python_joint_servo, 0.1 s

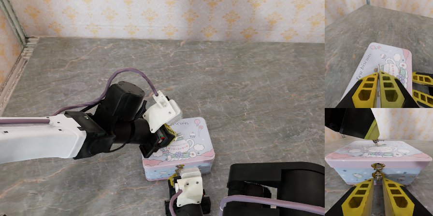R joints 78 117 22 67 62 25, 210 -30 34, 95 22 -22, 22 -98 0, 15. L joints -37 91 46 6 16 13, 291 -1 103, 39 -69 -61, -87 -49 -1, 0. Camera -98 -19 697, 62 6 -78, 7 -100 -2
right.servo_j([1.357, 2.033, 0.385, 1.169, 1.088, 0.434])
right.gripper.move(0.015)
left.servo_j([-0.644, 1.581, 0.796, 0.100, 0.283, 0.233])
left.gripper.move(0.000)

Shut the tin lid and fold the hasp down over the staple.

right.servo_j([1.391, 1.985, 0.385, 1.035, 1.125, 0.505])
right.gripper.move(0.016)
left.servo_j([-0.648, 1.580, 0.803, 0.078, 0.289, 0.230])
